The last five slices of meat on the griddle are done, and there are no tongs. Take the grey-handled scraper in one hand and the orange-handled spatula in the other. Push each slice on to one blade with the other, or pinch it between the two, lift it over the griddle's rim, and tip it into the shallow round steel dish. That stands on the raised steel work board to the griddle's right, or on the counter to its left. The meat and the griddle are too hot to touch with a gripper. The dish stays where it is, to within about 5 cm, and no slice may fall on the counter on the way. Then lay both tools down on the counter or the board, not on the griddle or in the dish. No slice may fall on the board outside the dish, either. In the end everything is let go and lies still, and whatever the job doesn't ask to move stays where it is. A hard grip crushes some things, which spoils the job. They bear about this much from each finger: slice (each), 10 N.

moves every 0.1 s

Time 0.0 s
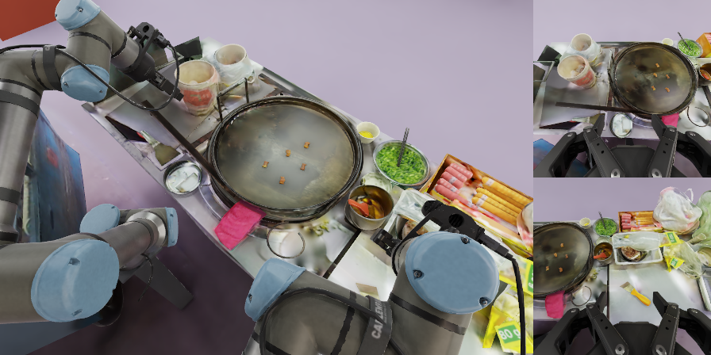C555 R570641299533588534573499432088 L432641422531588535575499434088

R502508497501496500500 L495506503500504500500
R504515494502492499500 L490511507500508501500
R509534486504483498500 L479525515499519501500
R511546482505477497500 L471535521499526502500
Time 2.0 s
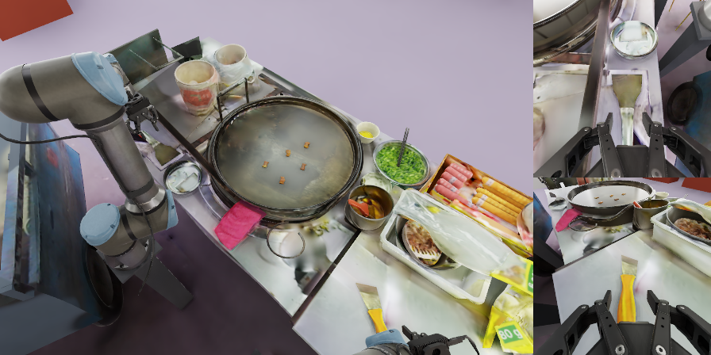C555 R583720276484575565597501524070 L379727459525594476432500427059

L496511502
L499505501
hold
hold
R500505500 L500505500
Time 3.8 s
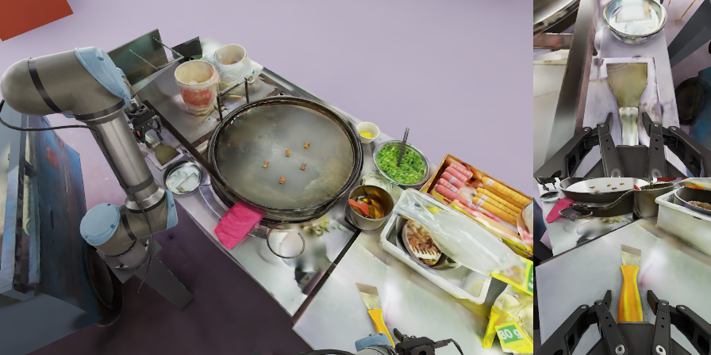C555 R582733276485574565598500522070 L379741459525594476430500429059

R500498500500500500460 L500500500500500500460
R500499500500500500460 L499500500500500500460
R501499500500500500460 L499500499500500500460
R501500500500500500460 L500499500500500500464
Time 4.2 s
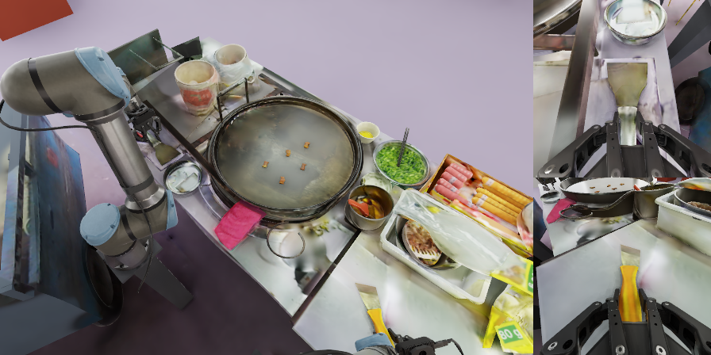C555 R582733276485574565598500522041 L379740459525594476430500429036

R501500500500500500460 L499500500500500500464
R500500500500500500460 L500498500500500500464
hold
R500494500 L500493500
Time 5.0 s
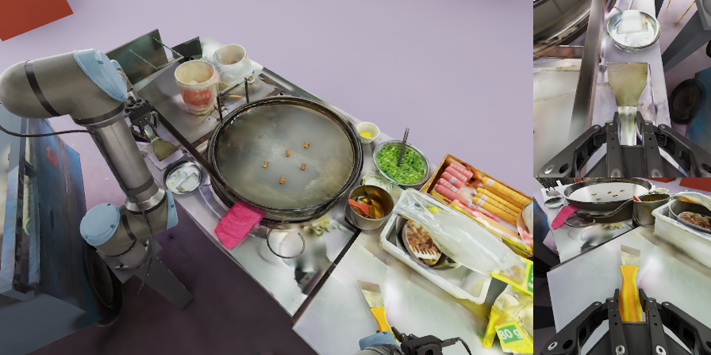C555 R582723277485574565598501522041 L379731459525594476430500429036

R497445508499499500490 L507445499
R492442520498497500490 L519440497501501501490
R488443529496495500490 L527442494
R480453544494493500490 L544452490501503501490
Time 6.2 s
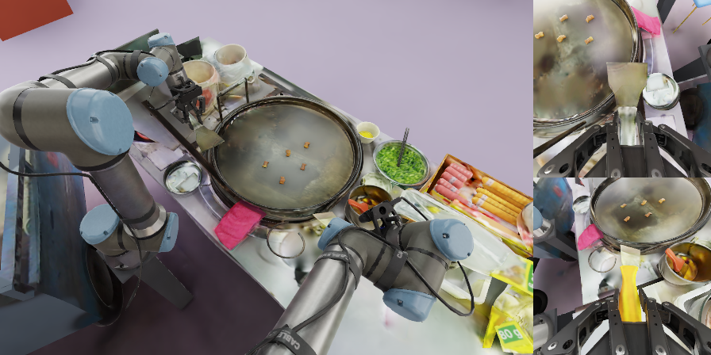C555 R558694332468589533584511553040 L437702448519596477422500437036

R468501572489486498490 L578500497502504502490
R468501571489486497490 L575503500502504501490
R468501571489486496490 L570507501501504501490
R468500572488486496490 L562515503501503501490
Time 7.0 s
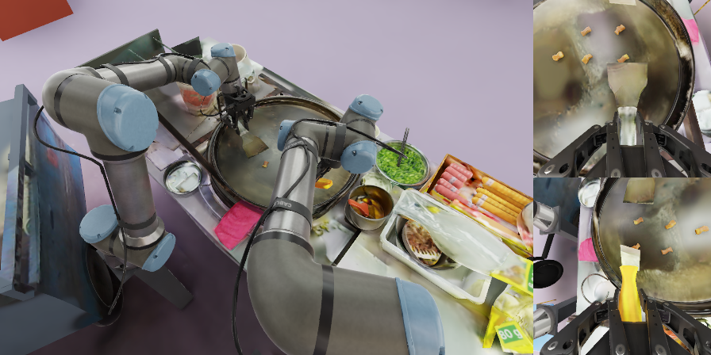C555 R535694383472596496564522574040 L478713450514597479418500443036

R473507560493490497490 L516515504
R478509549494493497490 L507506502
R482509542495494498490 L503502501
R488508527497497498490
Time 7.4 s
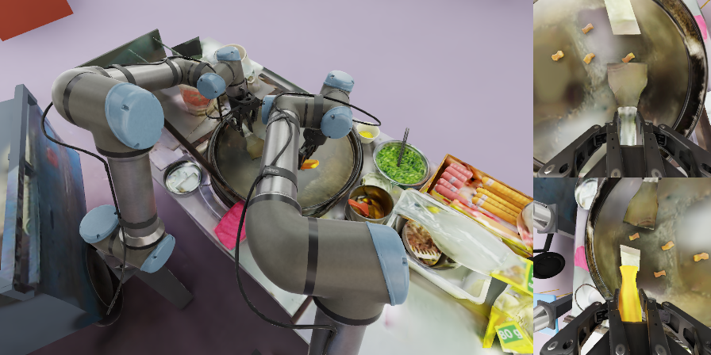C555 R528697400476596487558525578040 L480715451514597479418500443036

R492505519498498499490
R496503508
R498501504
hold
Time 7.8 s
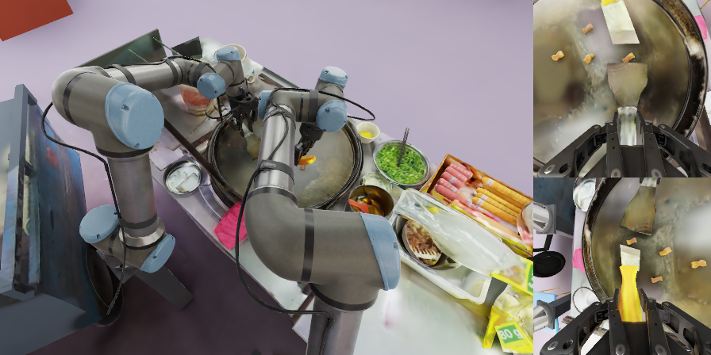C555 R526698404476596486557525578040 L480715451514597479418500443036

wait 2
R499503500 L500503500
R499506501 L500506500
R497513501500500499490 L500513500
R496518502 L499519499
R496518501499500498490 L498520499500499500490
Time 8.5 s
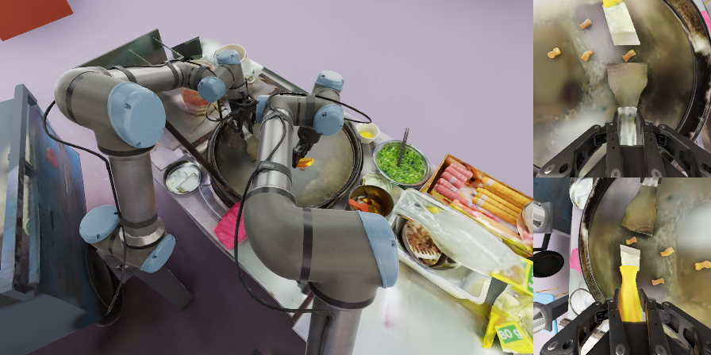C555 R525702404477596486557525578040 L480719451515597480418500443036

R498515501 L498516499
R499510500 L499511499
R500507500 L500507499
R500503500 L500504500
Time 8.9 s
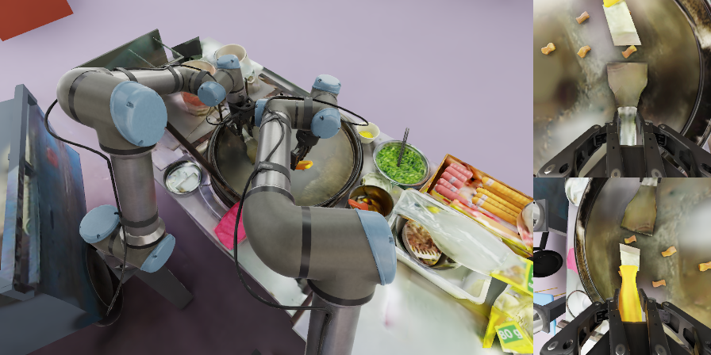C555 R525705404478597485557525578040 L480722451515597480418501443036

R500502500 L500503499
L500502499
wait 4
R500499500 L500502500
R500498499499500499490
R501496498499500498490 L499502499
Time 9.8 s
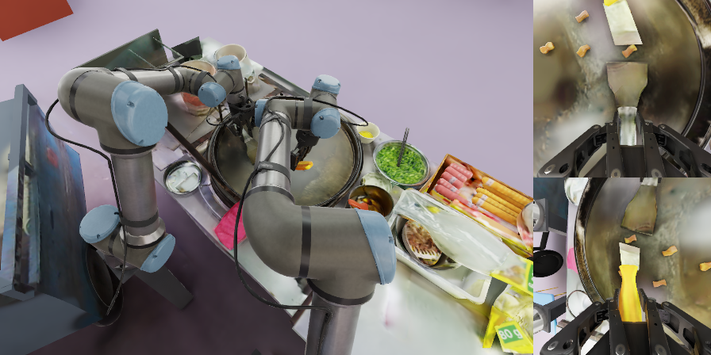C555 R525706404479596484558525578040 L480723451515597480418501442036

R501494498498499496490
R501495498499499497490
R500494499
R500497499
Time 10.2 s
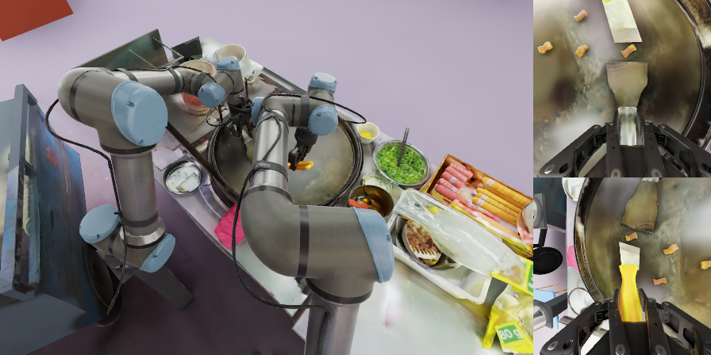C555 R525705403482597483558525578040 L480724450515597479418500442036

R500496500
R500497500
R500497500
R500498500
hold
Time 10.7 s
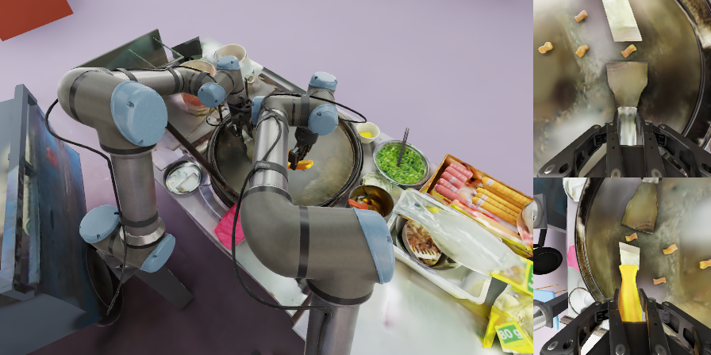C555 R525704403482597483558524578040 L480723450515597480418500443036

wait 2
R495500507499500499490
R491500514499500498490
R487501519 L500501500
R487503518
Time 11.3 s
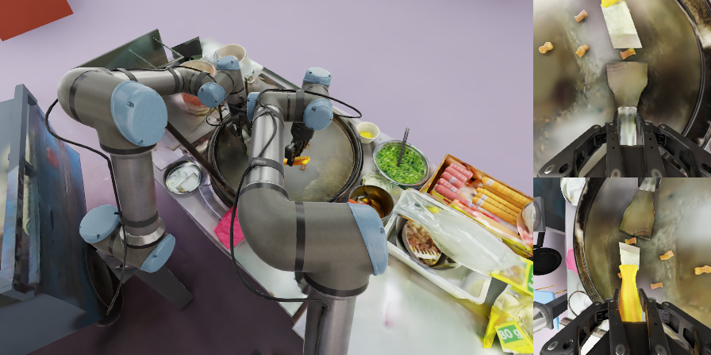C555 R522703408484597483558524578040 L480723450515597480418501443036

R488501517
R488500517
R493499510 L504501494
R496499505 L508501488
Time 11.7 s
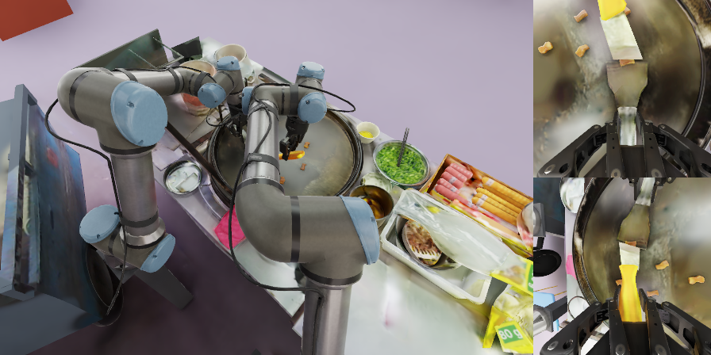C555 R519703413484597483558524578040 L480724450515597480418500442036

R500498500 L512501484
R500497500 L513500482
R500497500 L513499483
R500496500 L513499482
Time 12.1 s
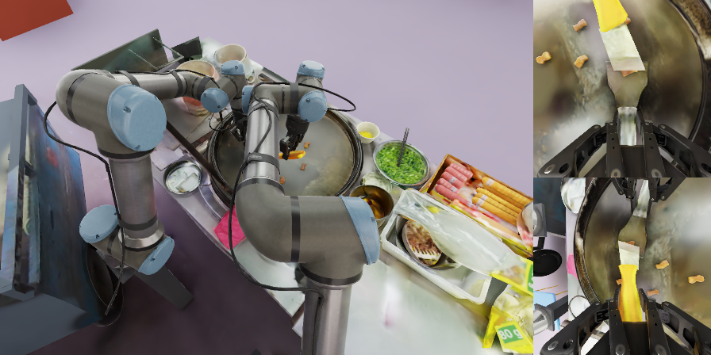C555 R519702413484597482558524578040 L484724444515597480418500442036

R499495501 L513499483
R499496500 L512500483
R500496500 L509500488
R500498500 L506500492
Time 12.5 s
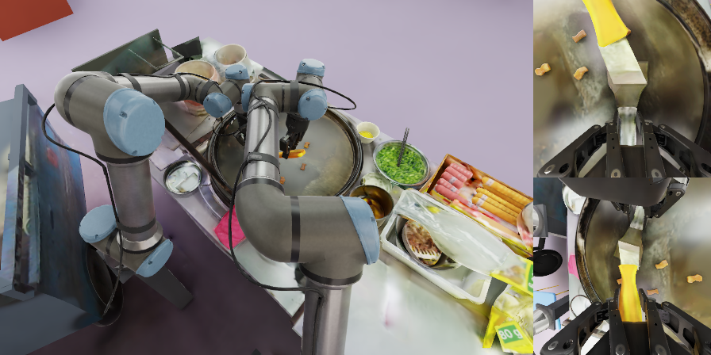C555 R519700413484597482558524578040 L488724439515597480418500442036

R499495501499500499490 L503498497499500499490
R498492502498500498490 L502497498498500499490
R501491500497501498490 L502497500497500498490
R505494496497501498490 L502497503
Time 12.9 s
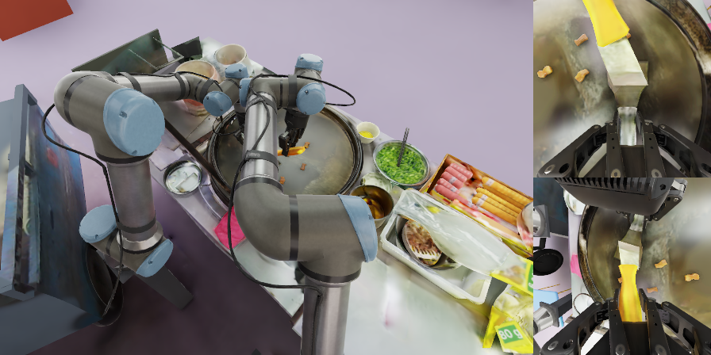C555 R518697413485597480559525577040 L488723438516596478418500442036

R518492490498504499490 L511496511498503498490
R529489488498508499490 L519494519498506499490
R543487488501514500490 L534491533499511499490
R549488490502518501490 L542490539500513500490
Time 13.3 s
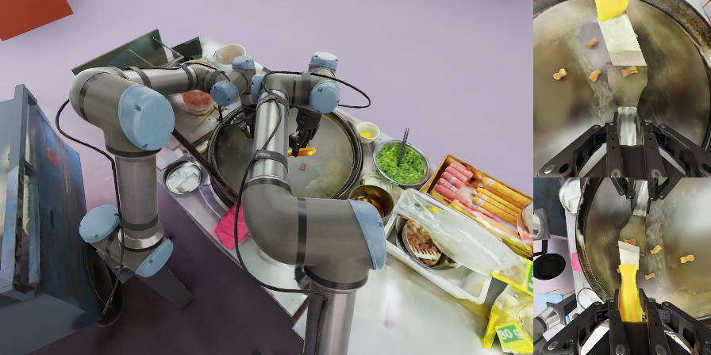C555 R529694409484597481568525569040 L496720447515596475414501450036

R551493494503519501490 L548489546502516501490
R547496498503519502490 L549489546502516501490
R536504506502517501490 L550492546502517501490
R529511510501516501490 L551496545502516501490
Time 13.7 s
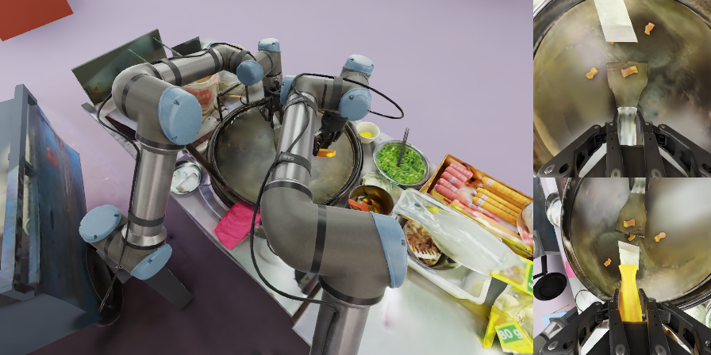C555 R544692409479597489581524553040 L513716464509596475405501468036

R521517515500514500490 L551503544502516501490
R519518517500513500490 L551507543502516501490
R513519515500510500490 L544510535503514501490
R510519512499508500490 L537511529504512501490
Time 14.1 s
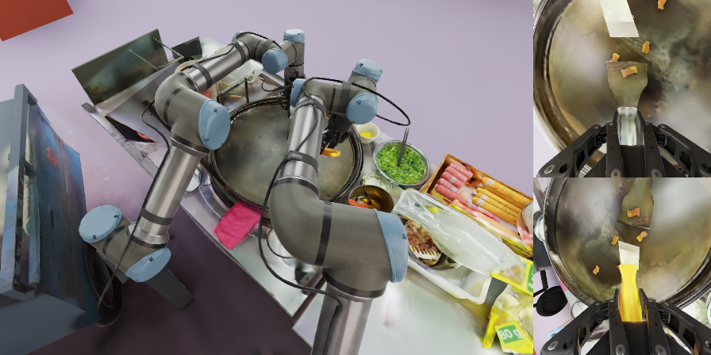C555 R550698414477597492588524541040 L530718479504597477401501486036

R505518505500504500490 L522511515505507501490
R503518503 L513511508506504501490
R501514500 L504509500504501501490
R501508500 L503504500
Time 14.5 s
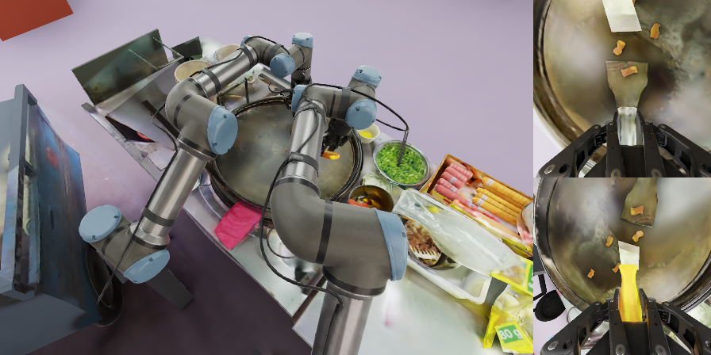C555 R551703416477597493589524538040 L534721482502599483400500491036

R501506499
R501504500 L501501499
R501502500 L501501499
R501502500 L501501499
R501502500 L501501499
R501502500
hold
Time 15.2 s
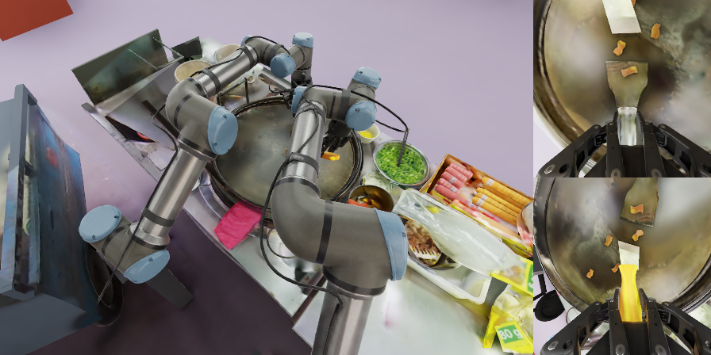C555 R551704415477597493589524538040 L535721482502599483400500491036

hold
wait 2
R499509502507501500490 L502501500
R497517504515502499490 L504501500
R497513510513502499490 L503501500
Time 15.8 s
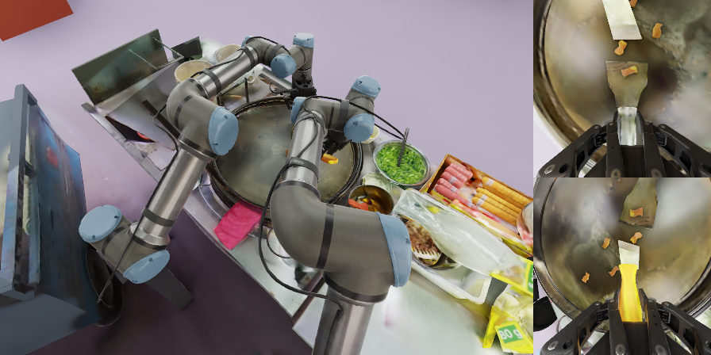C555 R551708416478597503590520539040 L535721482502599483400500491036

R497502516506501500490
R498497522 L500501500
R496501521
R497499521
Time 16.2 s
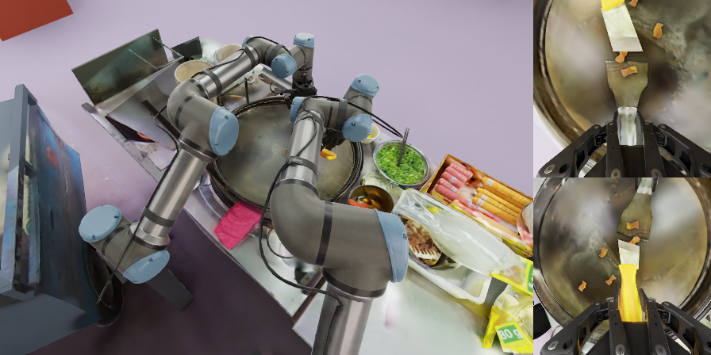C555 R551708423477597506590519539040 L536722482502599483400500491036

R497499520
R497498518
R497498517
R497496516
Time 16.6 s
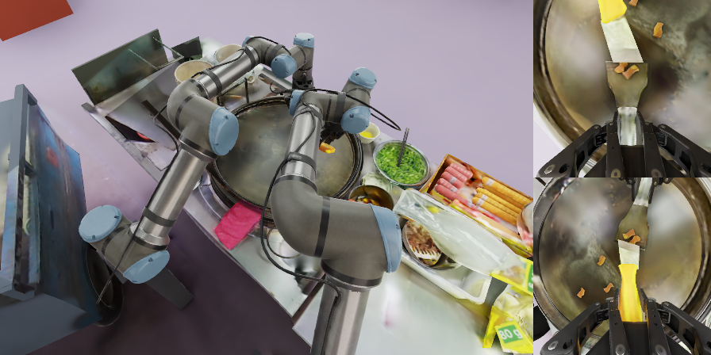C555 R550707430477597506590519539040 L536722482502599483400500491036

R497496517
R497495517
R497496517
R497496517
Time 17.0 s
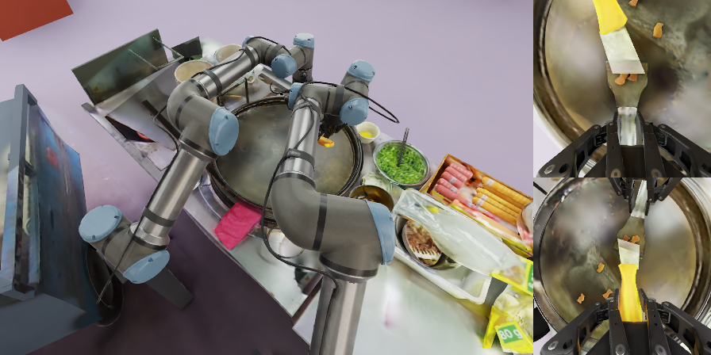C555 R550705436477597506590519539040 L536722482502599483400500491036

R497496516
R498496512
R498498508
R499496504499499499490 L499499500
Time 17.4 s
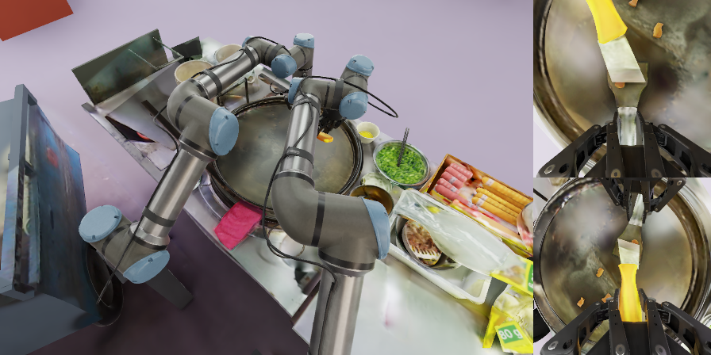C555 R549704440477597506590519539040 L536722482502599483400500491036

R498493504498499499490 L499498500498499500490
R498485505495499499490 L499494501495499499490
R498481507493500500490 L500490503493499499490
R499481501493500499490 L498491503493500499490
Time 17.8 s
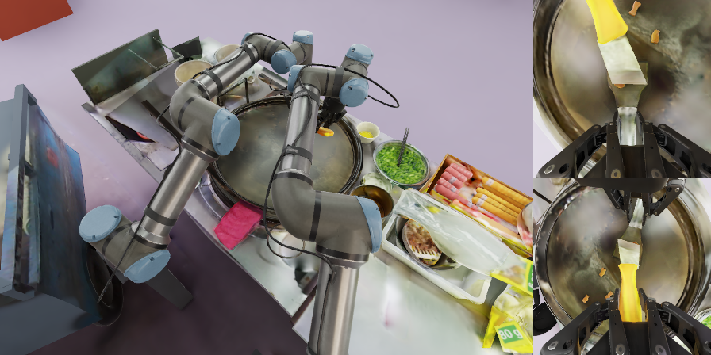C555 R549698441478598500590521539040 L535720482502597477401500490036

R499486494494500499490 L498493501494500499490
R499489480497498499490 L486495494495496499490
R498492480 L487496494497496499490
R497491465500496500490 L477495489497494500490
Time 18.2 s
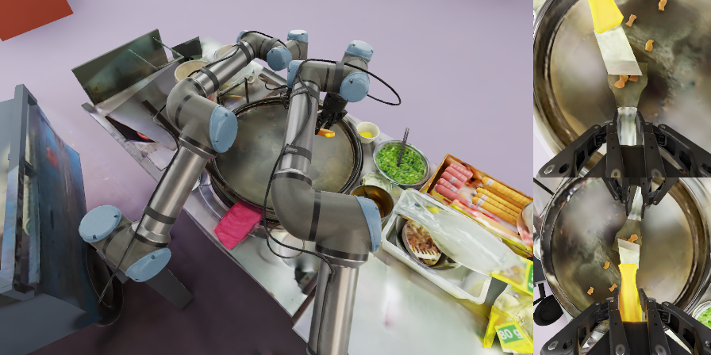C555 R548696435479598495589522540040 L532720479504596471401500487036

R497492453505495501490 L471498485500492499490
R498498460504495501490 L473500486500492500490
R496503452508495501490 L469504482503491500490
R493512457507493501490 L480505489505493500490
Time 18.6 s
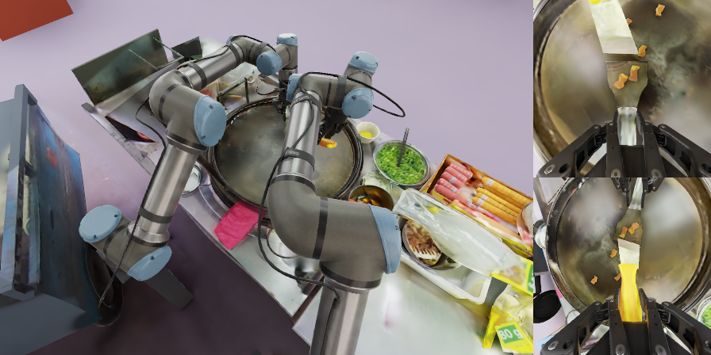C555 R547696420478597499586520546040 L522721473506596472403500477036

R489524442507491501490 L476510485507493501490
R491526466504492500490 L492502498506497501490
R493528477502494500490 L496501499504499501490
R497520493 L501497502
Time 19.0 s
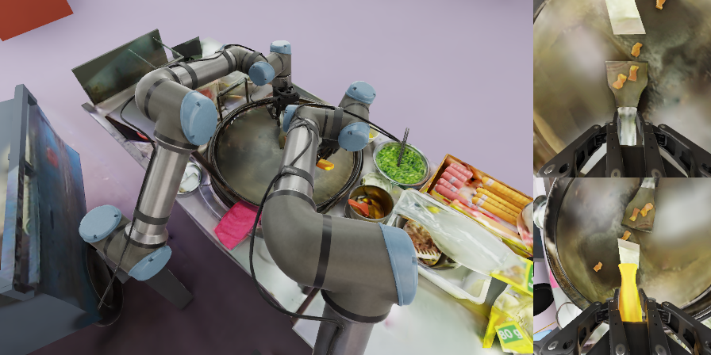C555 R545706407477597502582518555040 L518724471506597477404500473036

R498514497
R499504501 L500496501
R499502500 L500497501
L500497501
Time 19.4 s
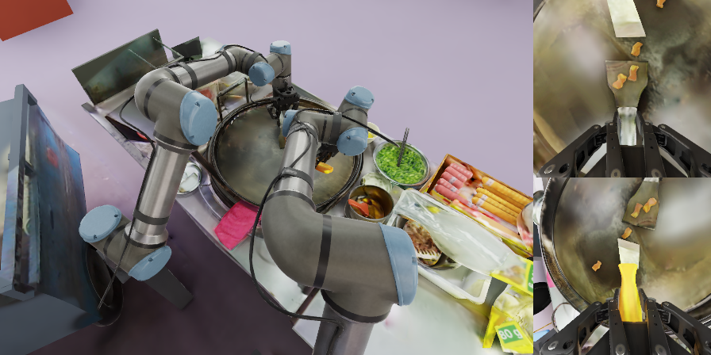C555 R545708407477597502581518555040 L518723471506597478404500473036

hold
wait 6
R498497500498500499490 L497500499
R496495501495500498490 L494499498
R492491502491500496490 L487499496502499500490
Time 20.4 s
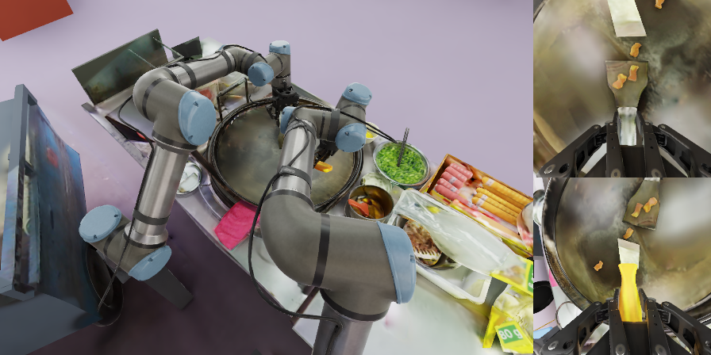C555 R543707407478598498581519555040 L517723471506597478404500473036

R489490503487500495490 L481498496503498500490
R488491503487500495490 L479499495503498501490
R489493504488500495490 L482499496
R494499502493500497490 L489501498
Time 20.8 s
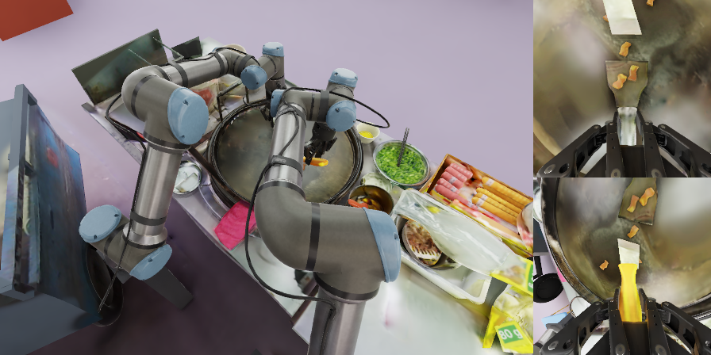C555 R539703408484597484583522552040 L510723469506598481404500471036

R497501502496500498490 L493502499
R500504500 L498501500
R500503500 L498501500
R500502500
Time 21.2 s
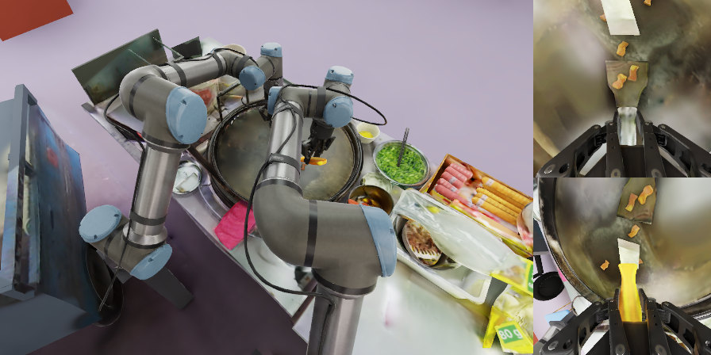C555 R539703408485597482583522551040 L509723469506598481404500471036

R501502500
hold
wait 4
R499501507501500501490
R497502513 L500501500
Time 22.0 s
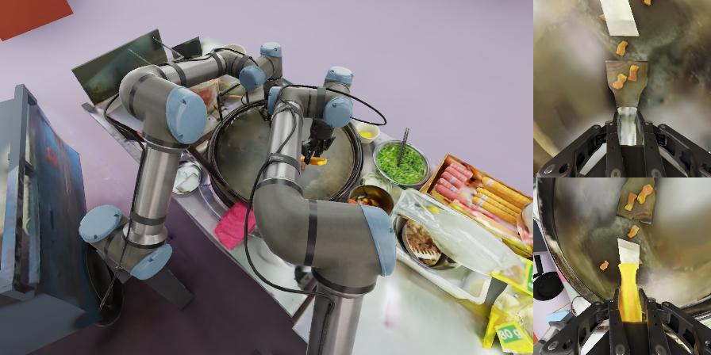C555 R539704409485597482583522551040 L509723469506598481404500471036

R495502518
R494501517
R493501517 L500502500
R494501517
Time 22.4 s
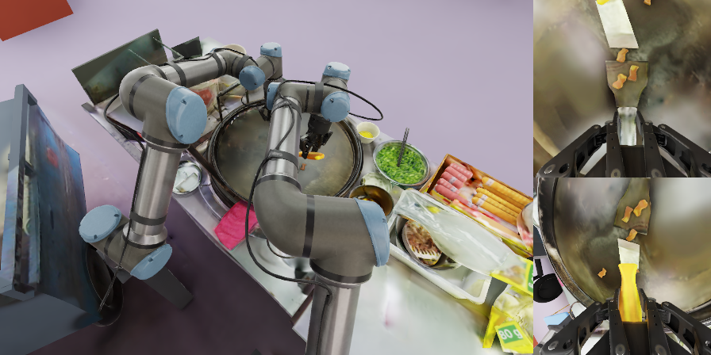C555 R537704416484597483583522552040 L509723469506598481404500471036

R494499518
R494497519
R493496518
R493497517
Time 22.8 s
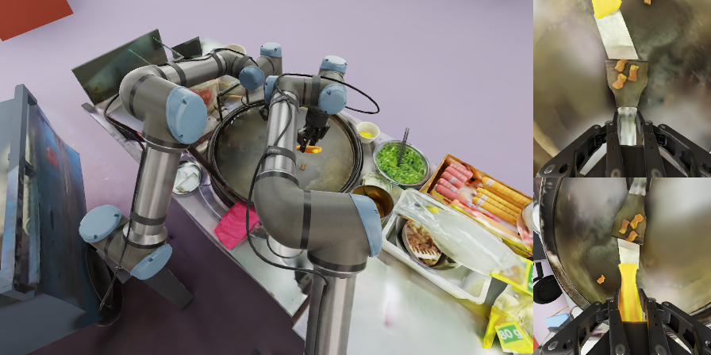C555 R535703422484597483583522552040 L509723469506598482404500471036

R493497517
R494497518
R495498513
R496499508
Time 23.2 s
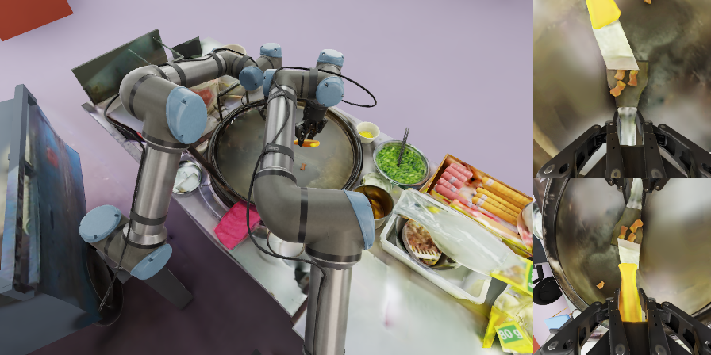C555 R534702428484597483583522552040 L509723469506598481404500471036

R497496504498500500490 L501500500499500499490
R497492504496500499490 L501499500497500499490
R500490498496499499490 L501498500496500499490
R503491492496499499490 L501497501496499499490
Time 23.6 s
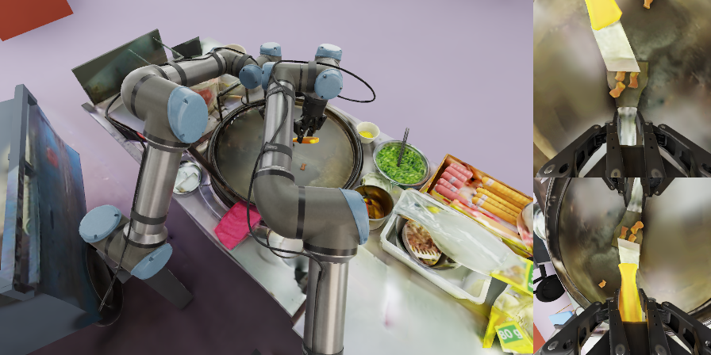C555 R534700428485597479583524551040 L509723469507597478404500471036

R517492478497495500490 L504498493497495499490
R531489469498492500490 L508498487497491498490
R549496457501485500490 L515497473498485499490
R558498455504482501490 L520494465499481499490
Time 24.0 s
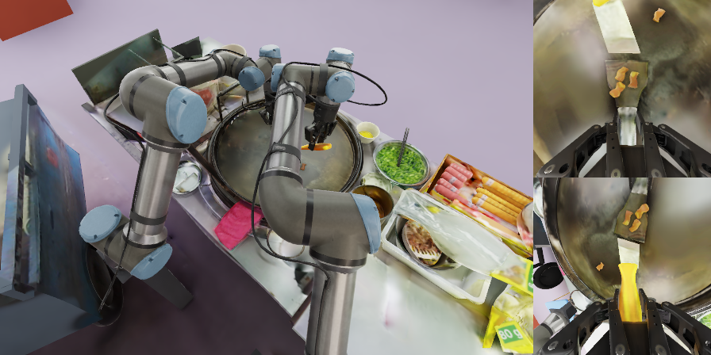C555 R545698417488596476576524561040 L513724462511596475409500459036

R560504455505481502490 L522495462501480500490
R556505459504482502490 L520495465503481501490
R540510470503487501490 L515497476505488502490
R527512480502491500490 L509497484506492503490
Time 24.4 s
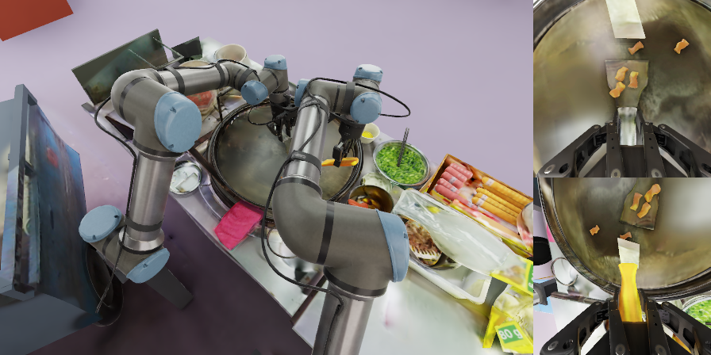C555 R564701404491597478561523576040 L519723451514597481419500441036

R511512492501497500490 L503499495505498502490
R504509496 L502499498503499502490
R500503499 L501498501
L501498501
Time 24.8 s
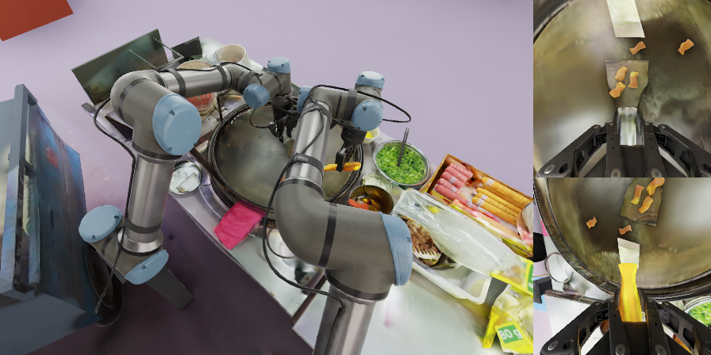C555 R565705402491597478560522577040 L519724450512598484420500440036

hold
hold
hold
hold
hold
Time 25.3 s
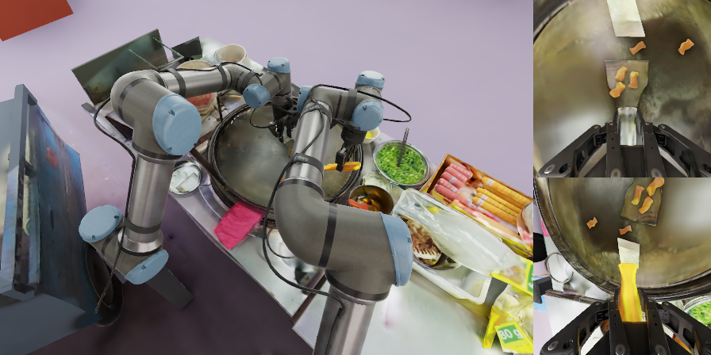C555 R565704402491597479560522577040 L519723450512598484420500440036

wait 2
R486500502 L499499499
R471500504499499498490 L498500498
R466500509 L498500498
R472500513
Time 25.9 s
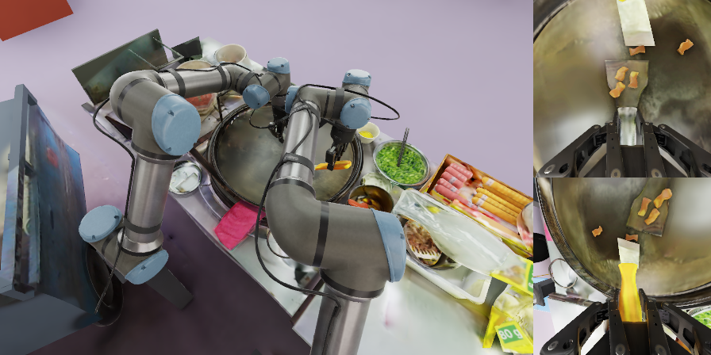C555 R557704404493597478560522577040 L519723450512598484420500440036

R482499516
R484500517
R488499516
R488499516
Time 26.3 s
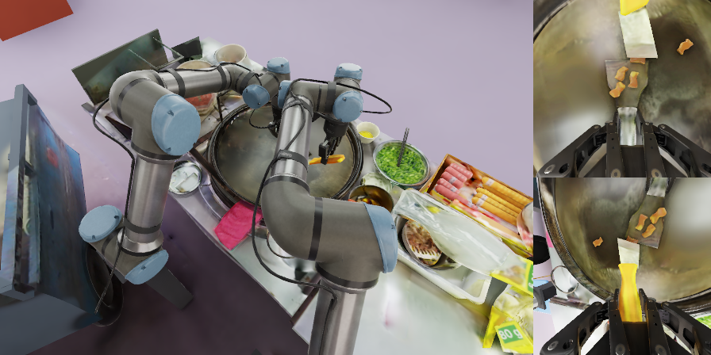C555 R552703409493597478560522577040 L519723450512598484420500440036

R488499516
R488499516
R491500511
R494501507
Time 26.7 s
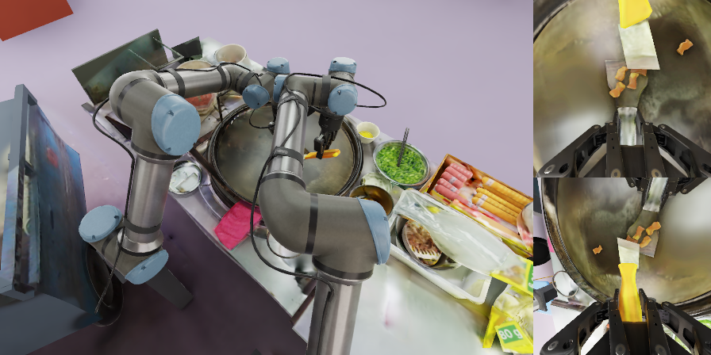C555 R549702414493597478560522577040 L519723450512598484420500440036

R496498504498500500490 L500500500499500499490
R496495504497501499490 L500499501498500498490
R499492500497500498490 L498498500497499498490
R503493495497499498490 L496498499498499498490
